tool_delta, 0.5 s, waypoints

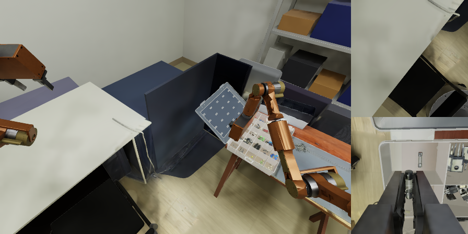R 294 644 486, 0 100 0, 66 0 75, 4. L -454 320 449, 3 94 34, 100 -2 -2, 84. Base. Camera 728, 0 72 70, 100 0 0

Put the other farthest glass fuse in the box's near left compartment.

R499504530500500499498 L500500500500500500500 B500500500
